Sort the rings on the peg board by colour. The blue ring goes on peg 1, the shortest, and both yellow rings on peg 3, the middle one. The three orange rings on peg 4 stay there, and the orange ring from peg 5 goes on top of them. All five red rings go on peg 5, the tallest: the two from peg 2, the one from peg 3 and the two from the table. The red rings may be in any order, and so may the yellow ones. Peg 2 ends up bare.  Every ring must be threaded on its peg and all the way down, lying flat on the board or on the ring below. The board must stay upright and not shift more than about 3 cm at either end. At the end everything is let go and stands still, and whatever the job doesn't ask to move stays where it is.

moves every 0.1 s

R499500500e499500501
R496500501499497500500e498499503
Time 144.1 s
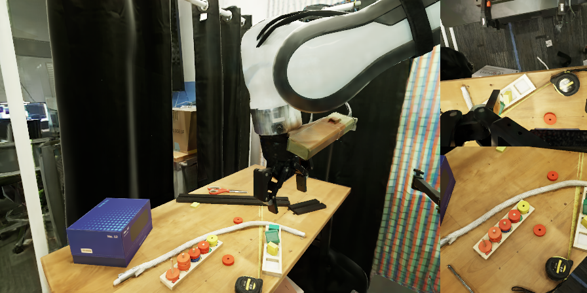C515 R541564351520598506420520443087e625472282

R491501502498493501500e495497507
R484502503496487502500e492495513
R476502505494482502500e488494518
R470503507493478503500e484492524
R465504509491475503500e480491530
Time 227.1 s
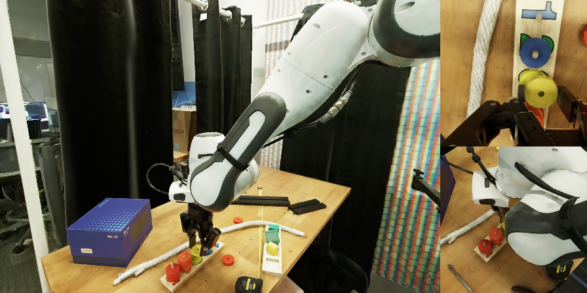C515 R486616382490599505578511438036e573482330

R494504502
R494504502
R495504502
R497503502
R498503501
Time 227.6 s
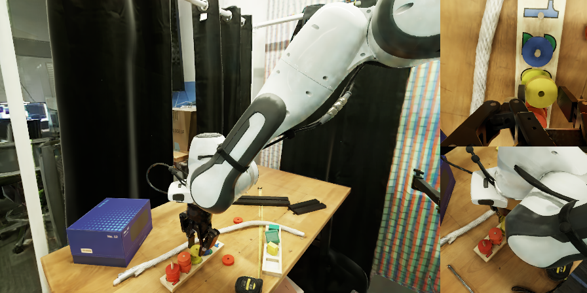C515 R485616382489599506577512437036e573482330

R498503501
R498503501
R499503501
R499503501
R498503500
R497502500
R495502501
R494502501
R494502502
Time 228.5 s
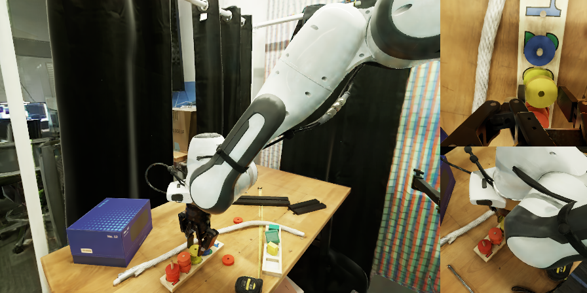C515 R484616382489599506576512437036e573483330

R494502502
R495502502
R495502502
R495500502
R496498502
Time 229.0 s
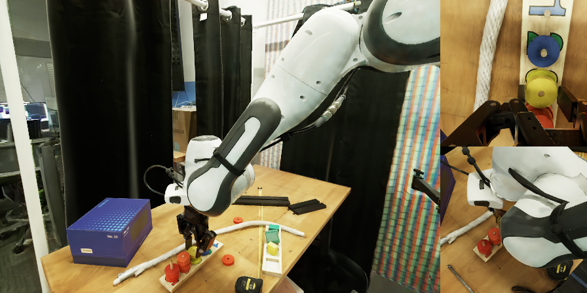C515 R483618383489599506577512437036e571484331

R499499501
R502500499
R502503499499499498490
R502505500498500496490
R502503500498500496490
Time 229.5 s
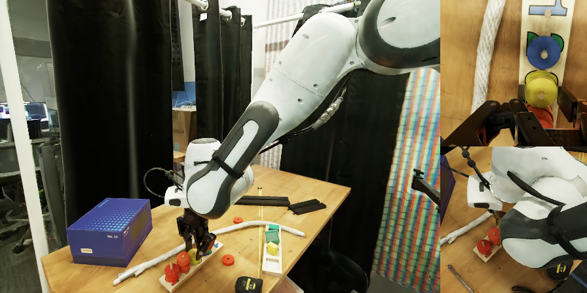C515 R483620382490599505577511437036e570485331

R504502500498500496490
R507500501498500496490
R507500501498500496490
R508502501498500496490
R508503501497500495490
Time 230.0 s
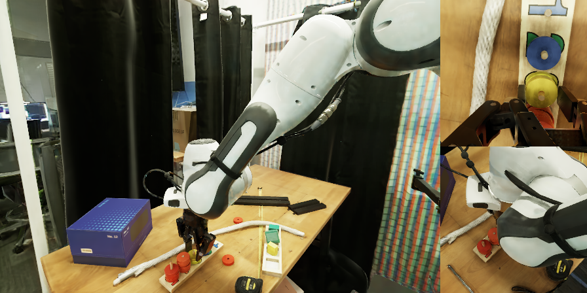C515 R483620382492600505577509437036e569486332

R508503501497500495490
R508503501498500495490
R508503501498500496490
R508503501498500497490
R508503501498500497490
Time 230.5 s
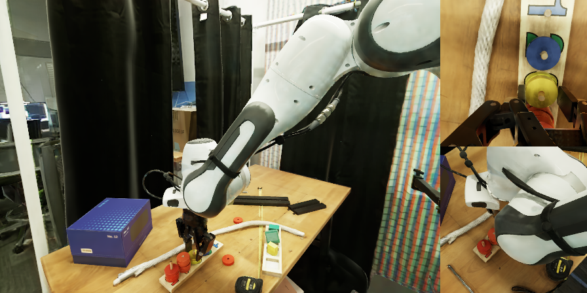C515 R483621382493600504577507436036e569486332

R508503501499500497490
R507503501
R507503500
R507502500
R506499500499500498514
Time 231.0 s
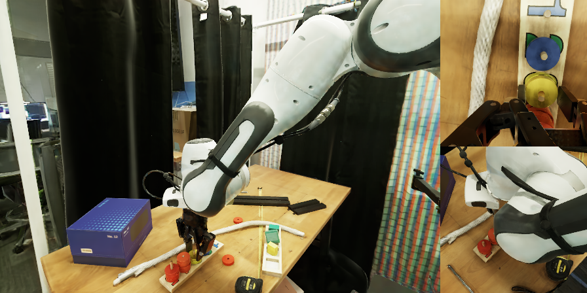C515 R483621383494600503577507436036e569486332

R506496500499500498513
R506494500499500498535
R503491501500500499527
R503492505500499499519
R504494508500500499511
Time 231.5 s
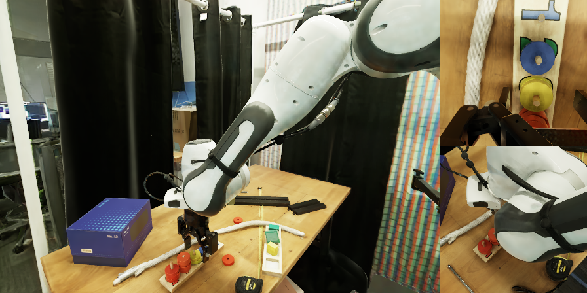C515 R485621383496600502577504436069e569486332

R507497513499500499500
R507499516499499498500
R506500516
R504500515
R503499512499497499500
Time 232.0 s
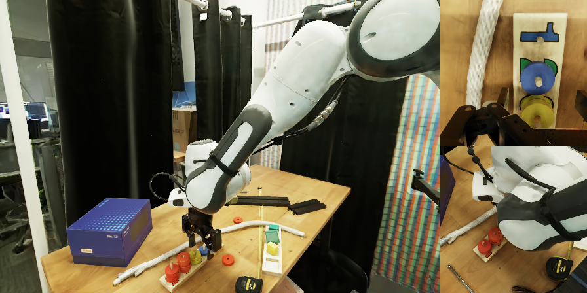C515 R488623387499600501575502434070e569487334

R502497509499497499500
R501496509499497499500
R501496509499497500500
R502497510499497500500
R502496508499497500500
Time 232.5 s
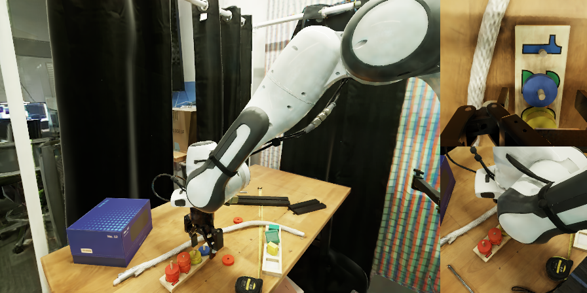C515 R490625389500600500575500434070e568489336

R500495506499497500500
R499494504499497500500
R498493503500497501500
R498492502500497501500
R498492502500497501500
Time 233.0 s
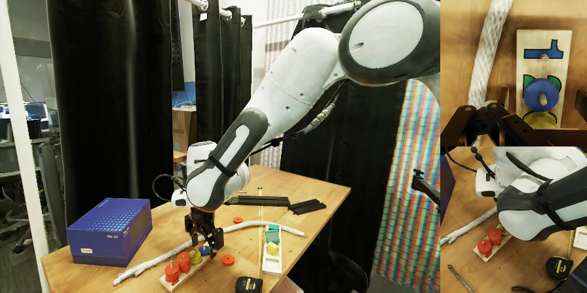C515 R490625390501600500576499435070e568489337

R499493502
R500494501
R501495499
R501496498
R501497497
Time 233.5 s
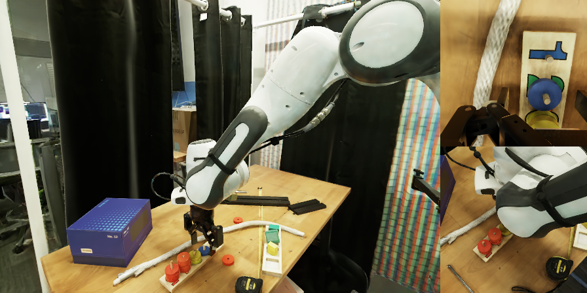C515 R489624391500600500577500436070e568489337

R501498497
R501499498
R501500498
R502501498
R502501498
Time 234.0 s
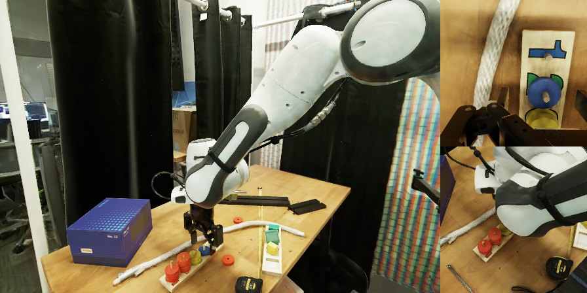C515 R489624391500600500577500436070e568489336

R501500498
hold
hold
hold
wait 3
R499501500500500500480
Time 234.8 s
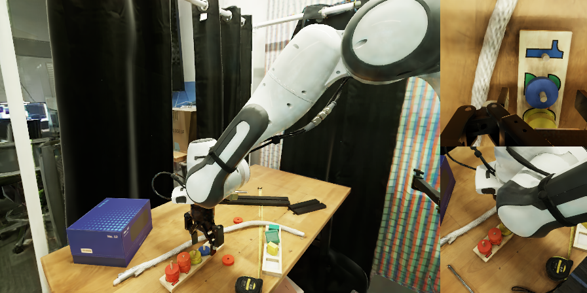C515 R490623391500600500577499436069e569488336

R499501500500500500480
R499501500500500500460
R499501500500500500466
R499501500500500500476
R499501500500500500484
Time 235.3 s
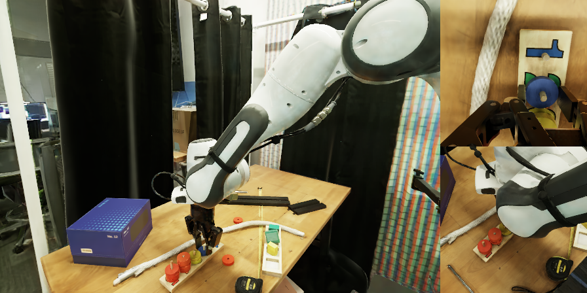C515 R490623391500600500577500436036e569488336

R501498499500500500490
R502494499499500499490
R502485499499500499490
R503476499
R502473500
R503474500
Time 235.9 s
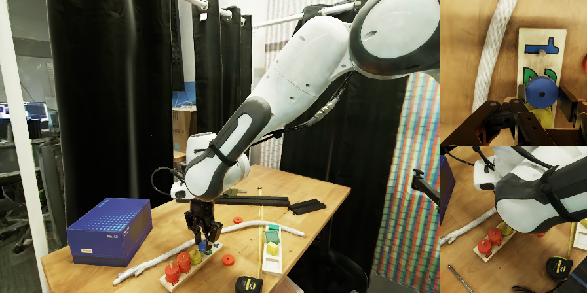C515 R490618390501600499577499436036e571486335

R508482507502500502490
R514490513504500505490
R521495519506499507490
R524498523507499508490
R521498518505500507490
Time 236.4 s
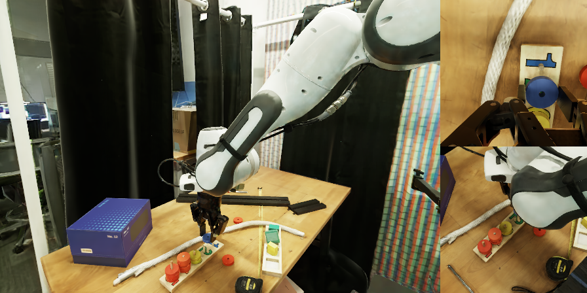C515 R494615395494600504577507437036e575483334

R515500512504500505490
R509501507503499503490
R504506504502499502490
R502509503
R501508503
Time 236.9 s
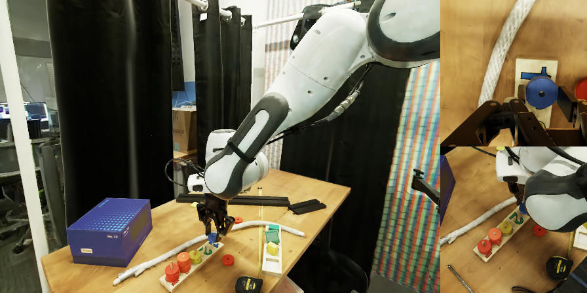C515 R497617397492599506577510437036e576482334

R499510504
R498511505
R498513506
R497512506
R497511506
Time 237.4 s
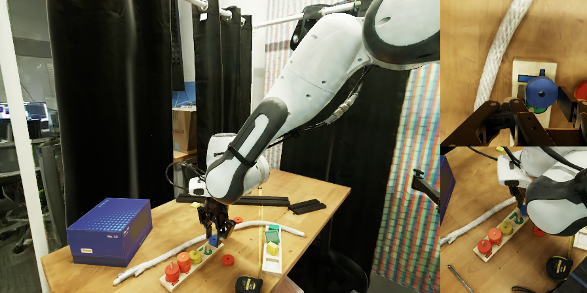C515 R498619396492599507577510437036e575483335

R497510506
R497508506
R497506506
R497505506
R497504506
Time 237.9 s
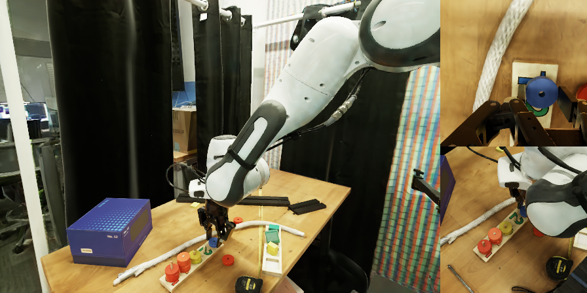C515 R497621397492599507577511437036e575484335

R497504505
R498503504
R498503503
R499503502
R499503502
R499503501
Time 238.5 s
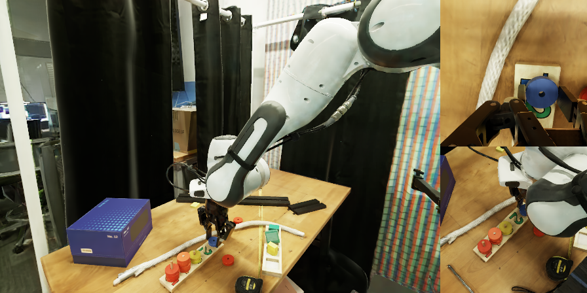C515 R497621398491599508577512437036e574484336

R499503501
R499504501
R499505501
R497505502
R496505502
R496505503
R496505502
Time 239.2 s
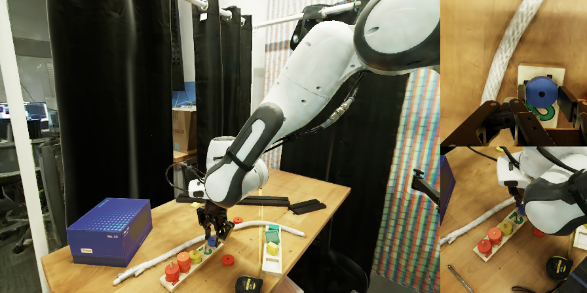C515 R496622399491599507577512437036e574485336

R496502502
R495497502
R496497501
R497498501
R500499499
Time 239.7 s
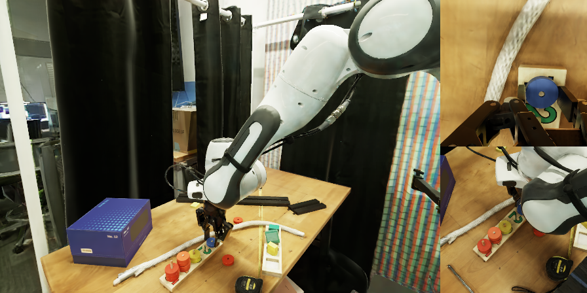C515 R495623399491599507577512437036e573486337

R502500496
R503502496498500498490
R503503495496500495490
R503503495496500495490
R503503495496500496490
R503503495497500497490
R503503495498500497490
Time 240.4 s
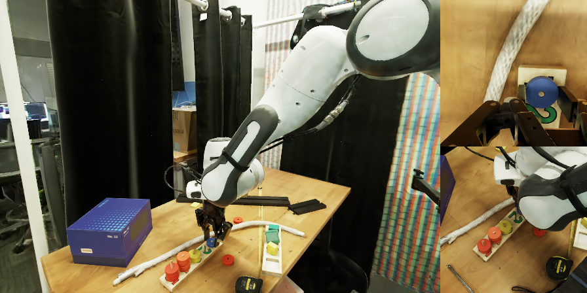C515 R495623399493600506577509437036e572487338

R503503495498500497490
R503503495498500497490
R503503495498500498490
R503503495
R503503495
R503500495498500498514
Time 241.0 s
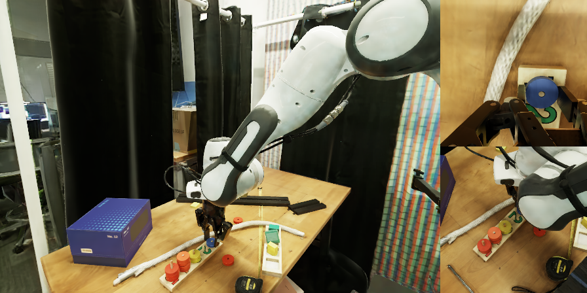C515 R495623399493600505577509437036e572487338

R503496495498500498513
R503495495498500498535
R503492496499500498527
R502486496499500498519
R502482496499500498511
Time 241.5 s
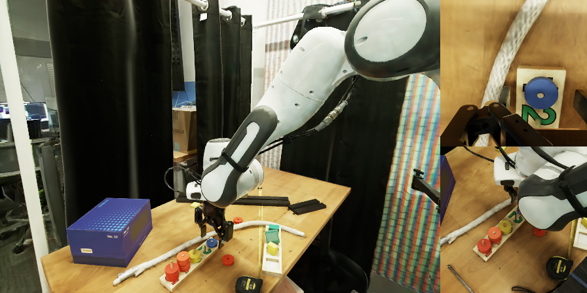C515 R496624399493600505577508437069e572487338

R502473496
R503464495
R506458497499499498500
R508454498499498498500
R515461506499493498500
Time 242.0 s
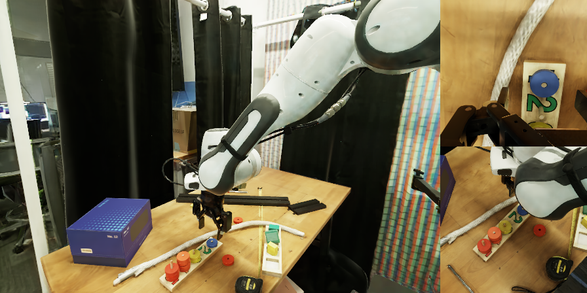C515 R495615401493600505578508438070e575484336

R520469513499488497500
R526479522499482497500
R529486528498478496500
R529489531498476496500
R528490533498475496500
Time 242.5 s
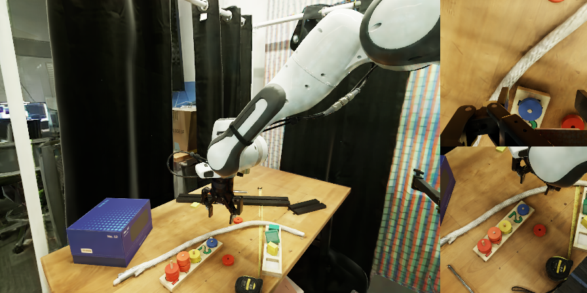C515 R504611412495600504591506459070e579483339

R525492533498475497500
R523493534498474497500
R523494534498474497500
R523494535497474496500
R521494533498476496500
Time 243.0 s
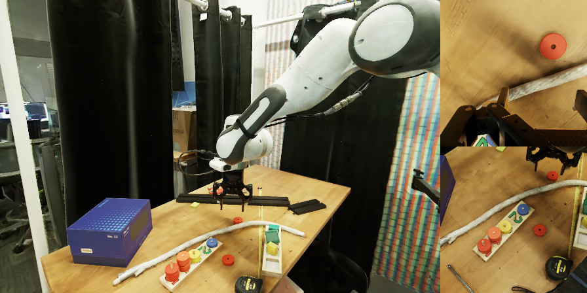C515 R514611427497600502600503491070e582486346

R520493531498477496500
R515495523498482497500
R512496517499486496500
R507503508499491497500
R503510502499495497500
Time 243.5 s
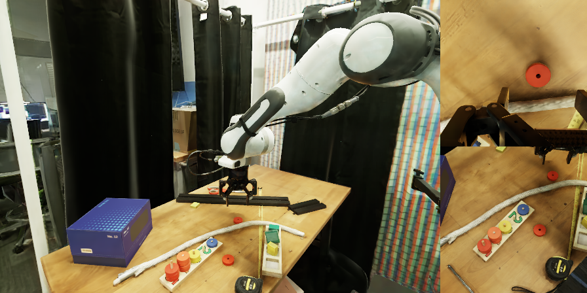C515 R519612435497600500600503510070e582490351

R502519498499497497500
R501522498500498497500e502510513
R501518500501499497500e504509513
R501515502
R502511503
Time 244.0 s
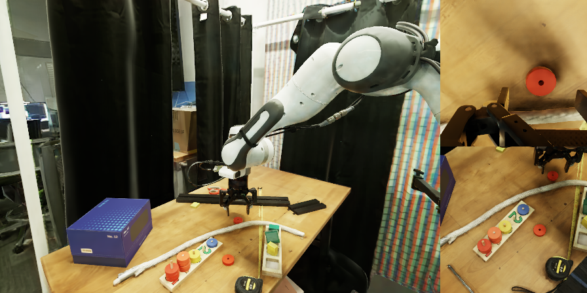C515 R520622434499600498599502513070e582494356

R501508503502502498500
R500505502502502498500
R499504501502502498500
R500500501502502498500
R500500501502502498500e506501504
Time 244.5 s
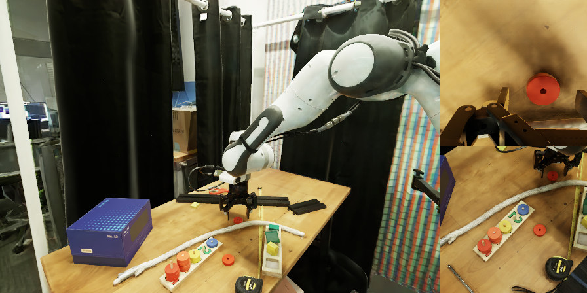C515 R519626434498600498599502514070e582496358

R501500502502502498500e507501505
R501502502502502498500
R502500502502503498500
R501498502502503498500
R500495501502502498500
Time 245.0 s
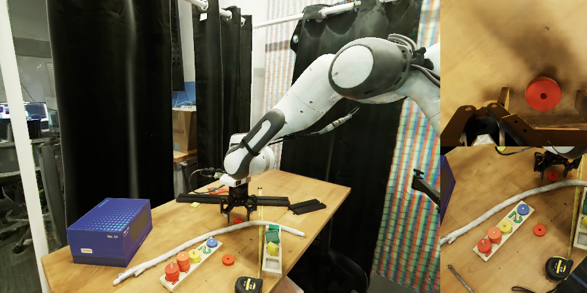C515 R520629434498600498599502513070e583497360

R500493501502502498500
R500493501502502497500
R501493501501502497500
R501494500501502498500
R502495499
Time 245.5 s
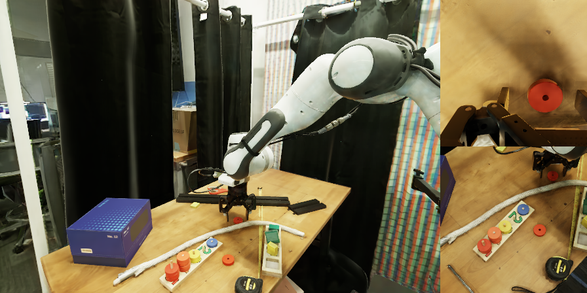C515 R519628435499600500599501512070e583497360

R503496498
R503497497
R503497497
R502497497
R502497497
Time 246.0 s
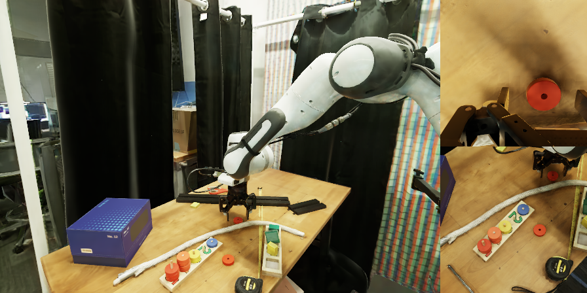C515 R519627435500600500599500511070e583497360

R501498498
R501500498
R501501498
R501501498
R501501498
hold
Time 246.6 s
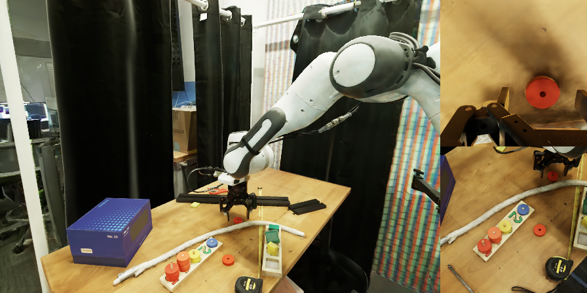C515 R520627435500600499599500511070e583496359

hold
hold
hold
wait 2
R499501501500500500480
R499501501500500500480
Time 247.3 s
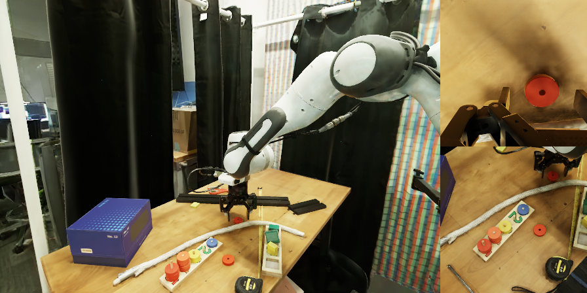C515 R520627434500600499599500512064e583496359

R499501501500500500460
R499501501500500500466
R499500501500500500476
R499500501500500500485
R500497500500500500489e506500503
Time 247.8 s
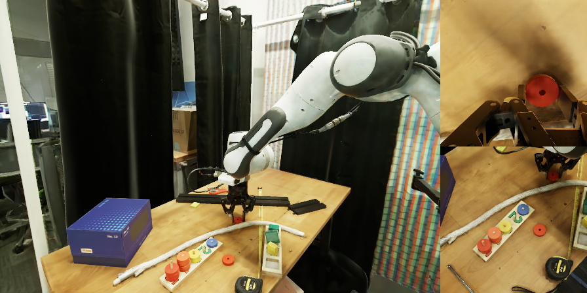C515 R520627434500600499599500512036e584496359

R501493498499500499489e507498502
R501483498499500499489
R503474499
R503465500
R503461499
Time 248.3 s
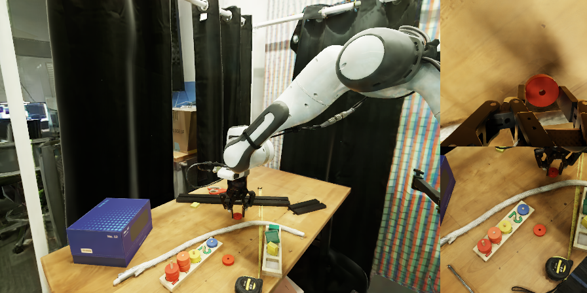C515 R519620434501600500599499512036e585494358

R496460490499504500490
R490461481499507501490
R482471469499510501490
R479480460498512502490
R477487455498513502490
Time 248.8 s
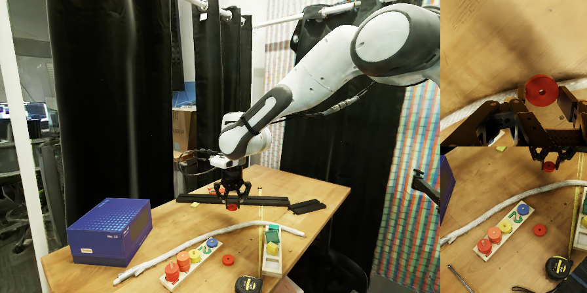C515 R513609427500600500600500503036e586488351

R484492467498510501490
R483495469500511502490
R481497469500512503490
R476498464500514504490
R480498469500511503490
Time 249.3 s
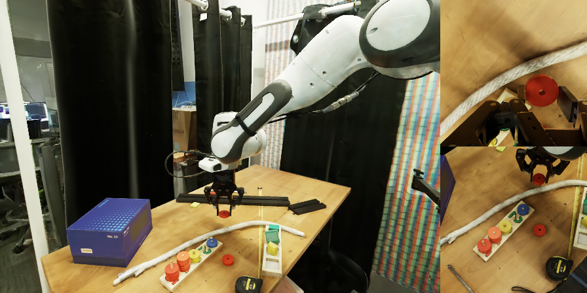C515 R505608414499600499599501490036e585485346

R479497468501511503490
R478496467501513503490
R475497464501514504490
R479497470500511504490
R479497469500512504490
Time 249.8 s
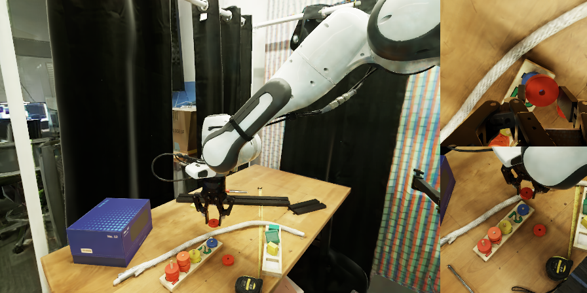C515 R497608402496600500597503476036e582483341

R478496468500513504490
R474496465501514504490
R479496471501511503490
R478496470501511503490
R477496469501512503490
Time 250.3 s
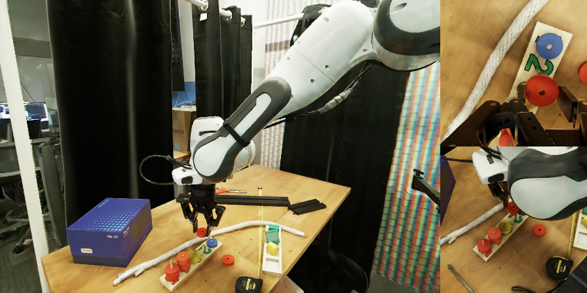C515 R488608390494600501593506463036e580482337

R475497467501514503490
R480497473501511503490
R479497473501511503490
R478497473502512503490
R477497472502513503490
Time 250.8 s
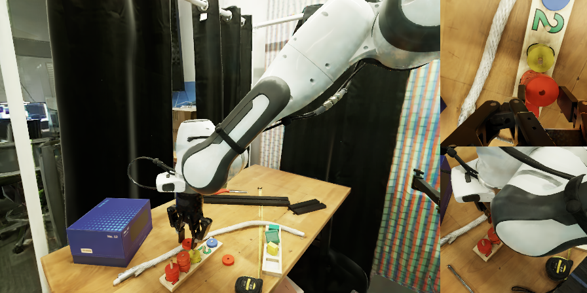C515 R479608377491600501586508449036e577482333

R481498477502510502490
R484498480502509502490
R486498486502508502490
R487498489502507502490
R489499492502506502490
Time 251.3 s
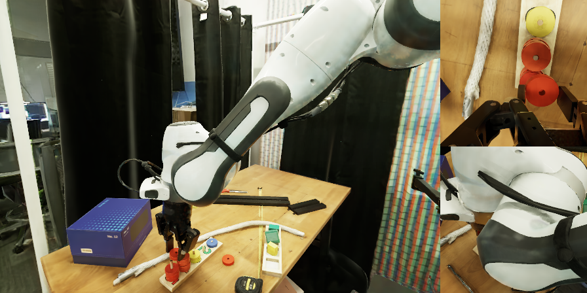C515 R473607368490599502580509441036e575482330

R492502496502504502490
R494505499502503501490
R496508502502502501490
R496510503
R496512504
